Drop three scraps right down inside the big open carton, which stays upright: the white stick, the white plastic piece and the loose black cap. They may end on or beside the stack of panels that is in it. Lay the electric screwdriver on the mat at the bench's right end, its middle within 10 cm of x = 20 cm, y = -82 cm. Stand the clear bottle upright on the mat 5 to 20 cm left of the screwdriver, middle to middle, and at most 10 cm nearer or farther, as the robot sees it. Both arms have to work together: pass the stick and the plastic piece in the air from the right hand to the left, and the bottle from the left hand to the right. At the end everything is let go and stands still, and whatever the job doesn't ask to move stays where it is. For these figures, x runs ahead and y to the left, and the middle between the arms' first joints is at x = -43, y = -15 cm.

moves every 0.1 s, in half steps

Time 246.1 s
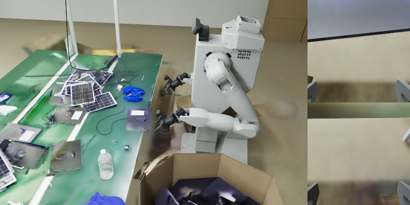C534 R520798726424564513515498599089e668775700 L503794602423562512515500599089e653774584

R500484500499492504500 L506480499501504504500
R500466502501482506500 L512458501502506509500
R502440502500470510492 L523426499503512513494
R502424509501462513492 L529406498502516517494
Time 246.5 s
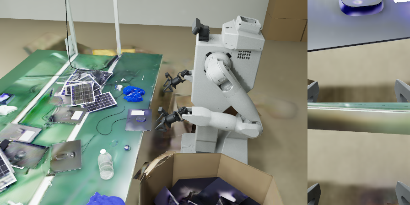C534 R520790725420560499500501600083e670773710 L505784601420557517520499598085e656772580

R501418504501458515489 L525404489500516516492
R502418500501456515494e510464633 L519416486503516515495
R495424505501458513491e493466636 L500432471502514511494
R490428506504456509494 L487444458500512508500
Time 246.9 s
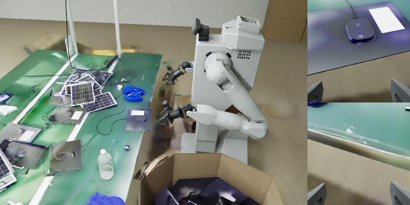C534 R521775725418552476472502596070e671767733 L508768596417549526529499596077e658768570

R476436515507454504490e448472646 L467458444499512506495
R462444522508454500493e423468657 L455468435500512502500
R442454532512454492490e389460679 L445480424498510500500
R429458542515452487494e365438696 L439482421498510502500
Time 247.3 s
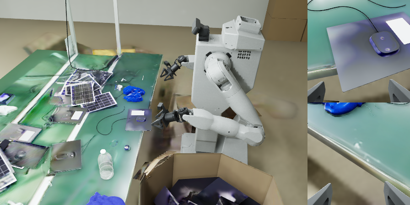C534 R516768726427553458450500587057e662762755 L499762581418548532536499593073e647770557

R418460550520448482491e339410713 L439484423498510500494e431492405
R405462561523444478494e316376726 L439486421496508499494e432480399
R390464570528438475490e292340733 L438488419496510499495
R381464576533432472494e269306732 L437492415494510499500
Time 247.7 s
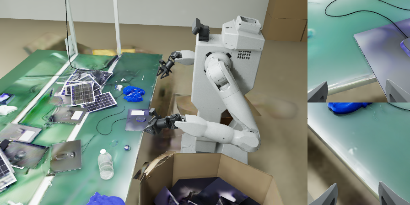C534 R509767729438560449436499577045e648756774 L488761565421550536542500591066e634767539

R370468590537426471500e251282722 L438496417496510499500
R359470604543422471500e233280700 L440498419497510497500e443452412
R348476622552418470500e223304665 L440502417497510497500e443446412
R355478632551424472500e239326635 L437504415495512497500e440444417
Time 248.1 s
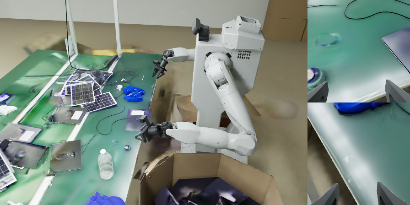C534 R501768727451565441423499563043e632748787 L476761549425551541548499588065e624760526

R359482641553426473500e252344614 L459504444496506499500
R370482646553432475500e272354600 L484498480
R370484656555432475500e275366584 L478496479500506500500e478474471
R368484662558432476500e276378568 L478504477500506498500e478470469
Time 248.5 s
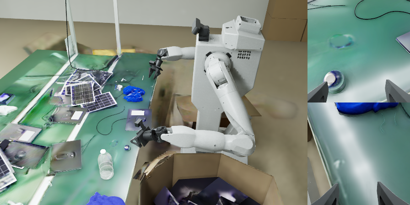C534 R494769728461568438415499552043e619745791 L471762541426552543550499587065e618755519

R356492671563426475500e256394549 L461506444495506497500
R351498676567422476500e249404533 L457500442496508499500
R346500681569418474500e241408521 L457508435497506497500
R353498679567422476500e255406518 L466498458
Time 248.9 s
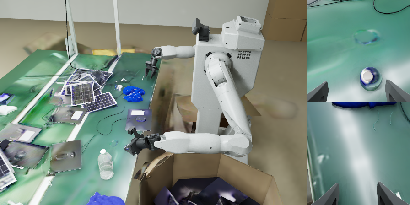C534 R488771731470573438409497541043e608743793 L464764529429554544552500585065e611748511

R362496675567426476500e266404514 L478496479
R375492667562434477500e288408513 L490496498
R388488658560440478500e309410512
R400484648556448479500e330416512 L501500504
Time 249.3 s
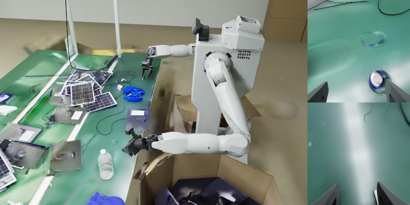C534 R481773736479578441404496529043e598741794 L462763527429554544553501585065e608747510

R412480639549454482500e350422510
R426476625545462483500e371428509 L499500504
R436474613540468486500e392434507
R446472599533476489500e412444507
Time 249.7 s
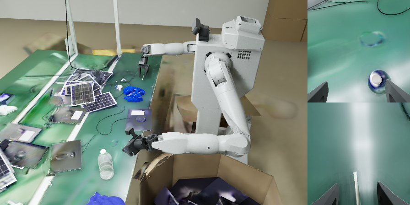C534 R476773743490585448401498517043e588737794 L462763528429554545554500584065e608747510

R456472580526482491500e431452505
R464472562519488496500e450464503
R475472542513494499500e469476503
R482476519
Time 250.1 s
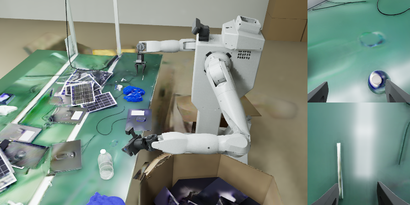C534 R471771752495590456401500510043e580732795 L462763528429554545554500584065e608747510

R495488505
hold
hold
R499496504
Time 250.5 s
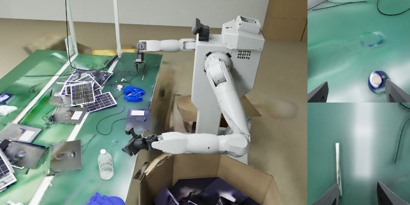C534 R471770752495590456401499510043e580731795 L462763528429554545554501584065e608747510

R498496502
R498496502
hold
R509502504500498502495 L506506511
R517506506500498502495 L510512521
R529514506500496500490 L512524531
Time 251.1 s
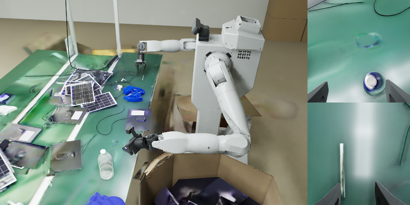C534 R473771752496590456400499508037e582731796 L462764530429554546554501584065e609748511

R534516512500496498492 L513532536
R528516512500498498495e526472520 L507534532
R520516511e521472517 L502532529
R512510511 L494530517500500500495
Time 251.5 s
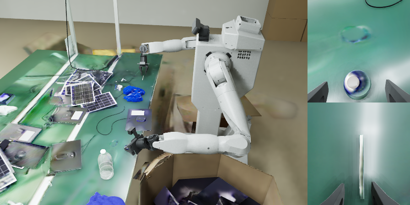C534 R479776754499590456400502506030e586728798 L464771537430554546555500584064e610751513

R498502508 L488526510500500500495
R500506502 L487520503
R500508500 L488518499
R500504500 L492512500
